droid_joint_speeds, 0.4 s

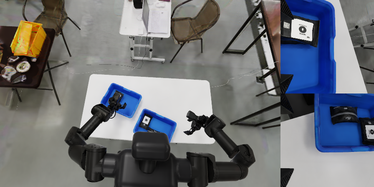R joints -13 -67 40 -98 -18 27 51, 308 -325 135, -2 41 -91, 92 -35 -18, 104. L joints -25 41 -44 -88 51 38 15, 505 233 114, 60 -14 -79, -33 -94 -9, 104. Camera 23 33 1507, 37 2 -93, 6 -100 1

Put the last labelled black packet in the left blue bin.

[0.00, 0.00, 0.00, 0.00, 0.00, 0.00, 0.00, 0.00, 0.21, -0.49, -0.02, -0.44, 0.12, 0.58, 1.03, 0.00]
